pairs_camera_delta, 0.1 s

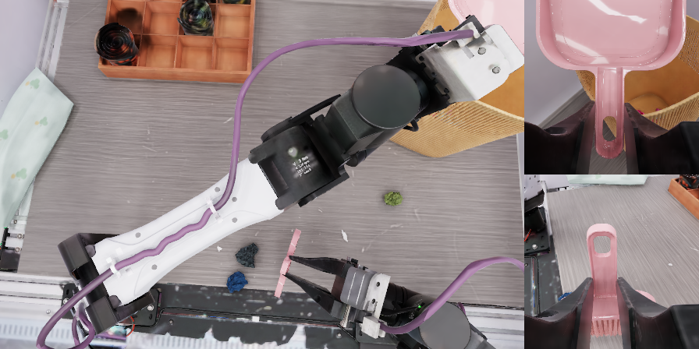R 47 143 515, -94 -32 11, 33 -93 16, 22. L 225 -150 419, 77 -63 14, 63 78 4, 25. Camera 751, 0 -18 -98

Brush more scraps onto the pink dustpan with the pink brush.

R: position x=+0 y=+0 z=+0 rotation rx=-0.1 ry=+0.1 rz=+0.0 grip=-22 | L: position x=-43 y=+23 z=-35 rotation rx=-7.5 ry=+5.9 rz=-0.5 grip=-25
